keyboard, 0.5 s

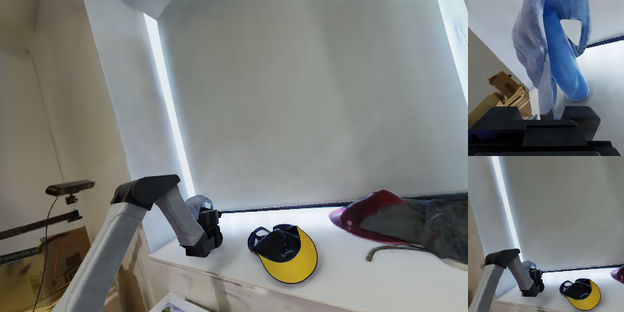R -267 299 671, -61 9 79, 68 57 46, 27. Camera 354, 1 -2 100, 96 26 0

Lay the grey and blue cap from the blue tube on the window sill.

> a40 w14 x15
